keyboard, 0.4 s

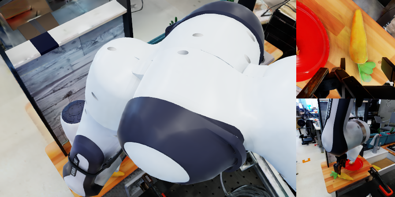R -166 858 322, -2 100 0, -19 0 -98, 63. Camera 1038, 0 83 57, 100 0 0

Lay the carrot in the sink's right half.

> a1 s1 x1
